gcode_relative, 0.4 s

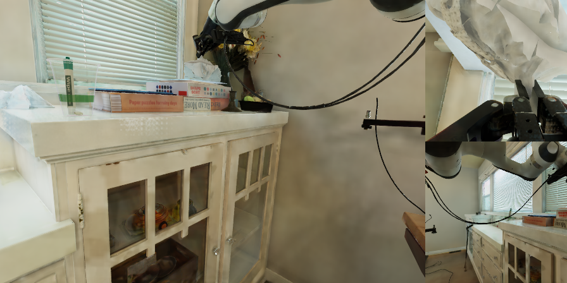R 877 -341 226, 65 -42 -63, 45 88 -13, 9. Camera 396 509 63, 42 -89 -20, -90 -44 6

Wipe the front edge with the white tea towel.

G91 G1 X-37.6 Y18.4 Z29.4 A2.4 B1.0 C-4.7 S0.2
